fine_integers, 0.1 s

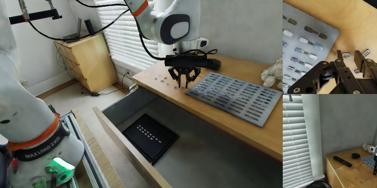R 552 -57 19, 0 1 -100, -51 86 1, 27. Camera 121 -403 407, 40 69 -60, 79 -60 -16
55246,-5673,1864,8344,-30284,-228,2694

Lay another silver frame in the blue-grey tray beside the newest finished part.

55425,-5717,2151,8541,-30226,0,2739
